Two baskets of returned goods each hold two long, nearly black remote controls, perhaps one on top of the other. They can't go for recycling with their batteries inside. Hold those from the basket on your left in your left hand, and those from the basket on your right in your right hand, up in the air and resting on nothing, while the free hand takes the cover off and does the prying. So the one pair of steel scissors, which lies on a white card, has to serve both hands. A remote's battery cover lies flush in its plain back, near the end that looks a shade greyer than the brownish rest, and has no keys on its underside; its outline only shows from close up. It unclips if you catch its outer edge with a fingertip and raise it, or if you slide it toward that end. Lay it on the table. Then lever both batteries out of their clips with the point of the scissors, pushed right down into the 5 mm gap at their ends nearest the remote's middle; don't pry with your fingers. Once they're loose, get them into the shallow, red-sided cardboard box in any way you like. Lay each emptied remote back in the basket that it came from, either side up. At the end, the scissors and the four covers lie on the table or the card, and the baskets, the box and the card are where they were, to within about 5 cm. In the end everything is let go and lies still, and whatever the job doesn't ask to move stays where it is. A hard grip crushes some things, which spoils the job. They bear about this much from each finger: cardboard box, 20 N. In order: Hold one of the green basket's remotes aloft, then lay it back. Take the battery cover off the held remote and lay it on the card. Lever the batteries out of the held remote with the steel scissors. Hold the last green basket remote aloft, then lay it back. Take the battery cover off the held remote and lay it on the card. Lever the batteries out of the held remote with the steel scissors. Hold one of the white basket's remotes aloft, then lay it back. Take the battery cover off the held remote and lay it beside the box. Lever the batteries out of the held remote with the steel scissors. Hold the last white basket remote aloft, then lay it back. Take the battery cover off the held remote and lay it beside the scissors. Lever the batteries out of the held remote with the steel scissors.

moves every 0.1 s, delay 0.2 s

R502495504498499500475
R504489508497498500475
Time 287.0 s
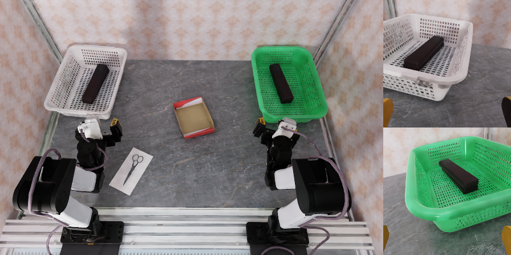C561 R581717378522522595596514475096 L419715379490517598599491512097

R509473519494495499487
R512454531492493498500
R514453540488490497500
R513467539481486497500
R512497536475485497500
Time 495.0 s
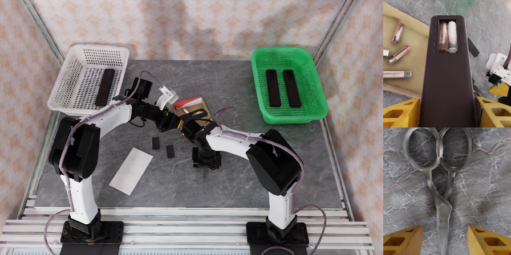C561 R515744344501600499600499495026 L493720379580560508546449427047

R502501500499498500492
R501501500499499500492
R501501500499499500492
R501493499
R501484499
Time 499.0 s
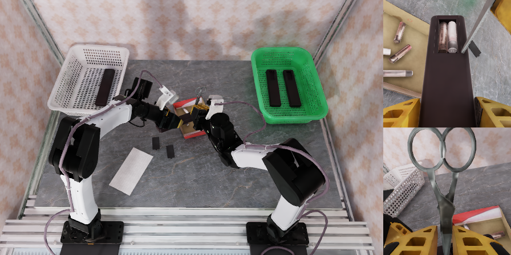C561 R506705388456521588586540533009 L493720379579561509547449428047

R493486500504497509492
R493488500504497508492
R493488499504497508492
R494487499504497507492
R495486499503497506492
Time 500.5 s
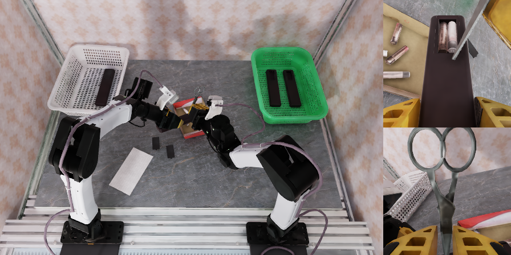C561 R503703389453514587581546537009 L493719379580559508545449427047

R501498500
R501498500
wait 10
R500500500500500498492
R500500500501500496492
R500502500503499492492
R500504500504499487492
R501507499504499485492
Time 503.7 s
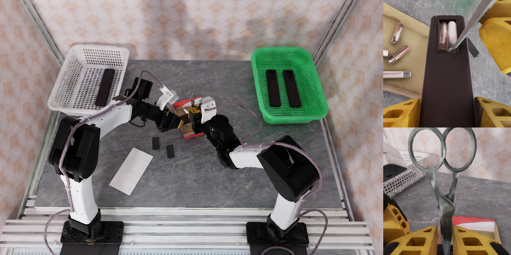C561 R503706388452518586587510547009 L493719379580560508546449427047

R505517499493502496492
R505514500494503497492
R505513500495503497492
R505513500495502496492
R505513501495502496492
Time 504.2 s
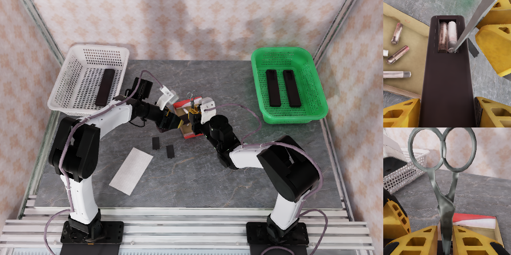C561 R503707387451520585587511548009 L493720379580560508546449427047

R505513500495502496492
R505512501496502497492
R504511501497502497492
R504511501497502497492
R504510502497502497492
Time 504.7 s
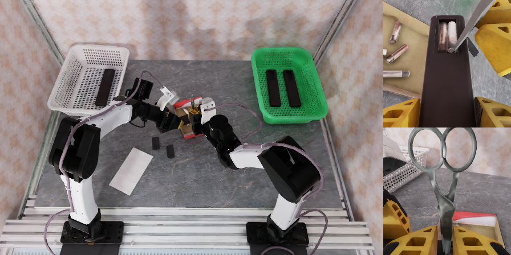C561 R503708387451521585587511547009 L494720378579560508546449427047

R504509502498502497492
R504508502498502498492
R504508501498502498492
R504507501499502498492
R504507501499502498492
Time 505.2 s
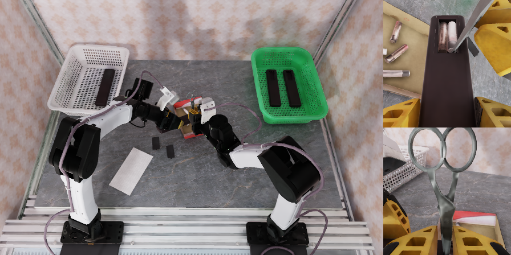C561 R503708387452522585587511547009 L494720378579560508546449427047

R503507501500501496492
R502507500501500495492
R499506499503499491492
R497505497506497486492
R495505496509495482492
R494504495511493479492
R493504495512493478492
R494503495513493478492
R494503495513493478492
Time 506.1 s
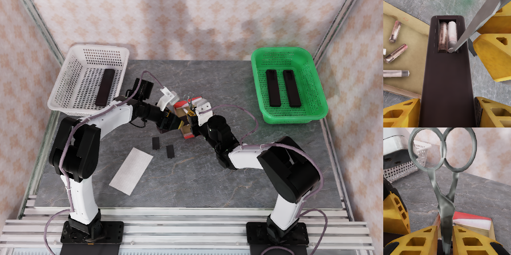C561 R502708386451522584586495551010 L494720378579560508546449427047

R495503496513493478492
R496504497511494481492
R497504497509495484492
R499504498506496489492 L499499502
R496501497504496495492 L499499503
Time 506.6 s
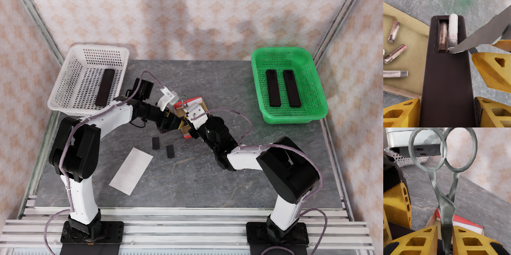C561 R500708385451523584579471554009 L494720378580560507545449427047

R494500497502495498492 L499499503
R494500497502496500492 L499499503
R493499496502495500492 L499499503
R493499496501496501492 L499499503
R493499497501496502492 L499499503
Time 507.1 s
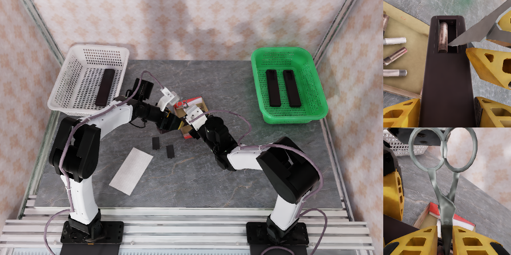C561 R501709385453524585576462553010 L494720378580560506545448427047

R494499497501496502492 L499499503
R494499497501497502492 L499499503
R495499497500497502492 L500499503
R496499497500497502492 L500499502
R496499497 L501499502
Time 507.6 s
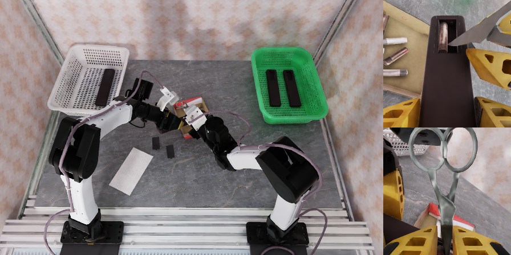C561 R501710385453524585575461553010 L494720378580560507545448427047

R496499497 L501499502
R497499498
R498499499 L501499502
hold
hold
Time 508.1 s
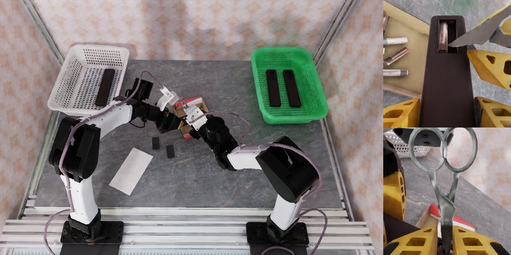C561 R501709385451523584575462554010 L494720378580560507545448427047

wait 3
R500499500499501502492
R500499500498501504492
R500496501497502509492
R500494501495503513492
R501493502493504517492
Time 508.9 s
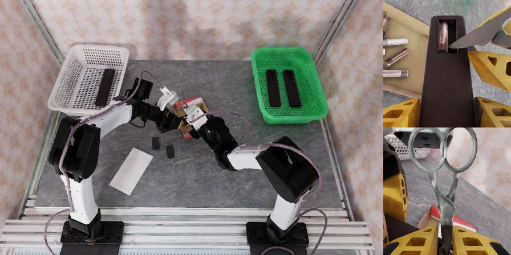C561 R500709385450522584576465554010 L494720378580560507545448427047

R502493503492505520492
R503494504490506521492
R505495504489506522492
R505496504489506522492
R504496504489506522492
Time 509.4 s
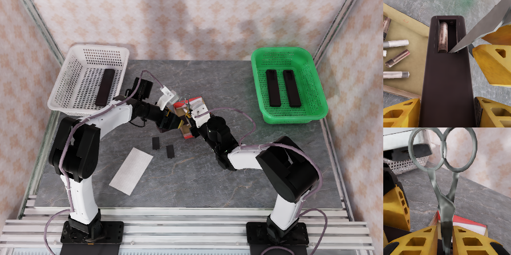C561 R501707386451520584584486552010 L494719379580560508545449427047

R503496503491505518492
R501496502493504515492
R500497500496502508492 L502499495498502498490
R499498499499501502492 L504497492497503496490
R498498499 L504497492497503496490
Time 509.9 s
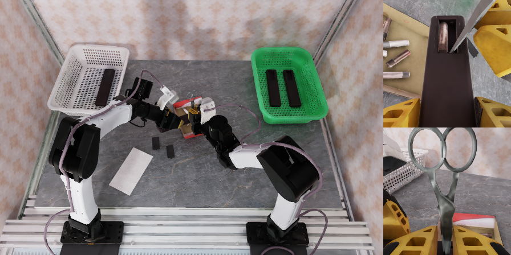C561 R503707387452520586588511546010 L494719379580560508545449427047

R498498499 L504497492497503496490
R498498499 L504497492497503496490
R498498499 L504497492497503496490
R498501499502499495492 L504497493497503496490
R499505498502498491492 L503498494498502497490
R499505498502498491492 L502500495
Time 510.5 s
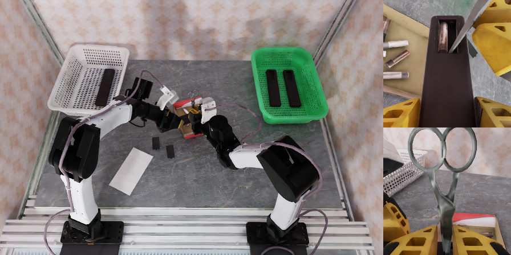C561 R503707387453520586588513546010 L494719378580559507544448427047

R498507497505496485492 L501501497
R497508496507495479492 L500502497
R496509495510494475492 L500502498
R496509495511493472492 L499503498
R496509495512493472492 L499503499
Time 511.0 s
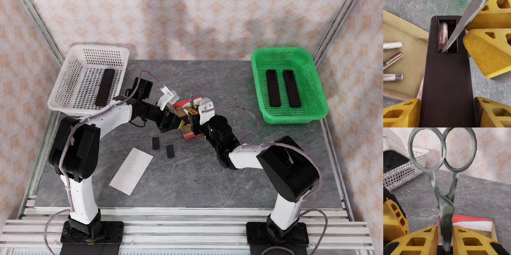C561 R502707387452519585587501549010 L495718377582557505542446427047

R497508496512493472492 L499503499
R498508497510495475492 L498503499
R499508497508496478492 L498503500
R501508499505498484492 L498502500
R503508500503499488492 L498502500
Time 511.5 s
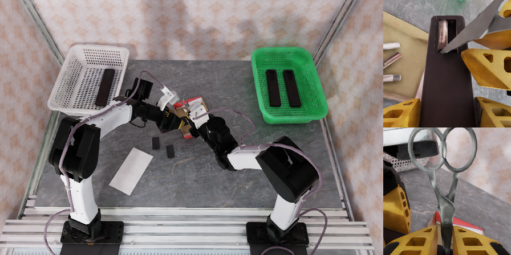C561 R500707385450519584580475554010 L495718377583556505541446426047

R503507501501500492492 L498502501
R503506501501500493492 L498502501
R503506501500500494492
R503505501500501495492
R503503501500501497492
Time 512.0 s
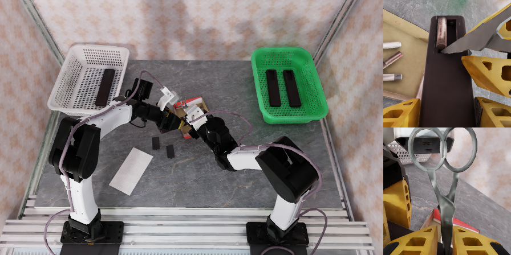C561 R500708385449521584576466555010 L495719377582557505542447426047

R503503501
R503503501
R502503501
R502502501
R502502501
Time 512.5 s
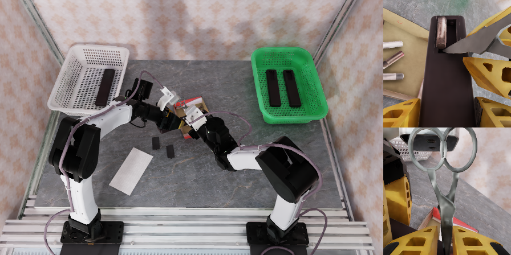C561 R500708385449522583575463555010 L494719378582557506542447427047

R502501501
R502501501
R502501501
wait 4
R501498501499501503492
R501496502498502505492
R501492503496503513492
R501487504495504519492
R502485505493505524492 L501498501
R503482506492506528492 L501497502
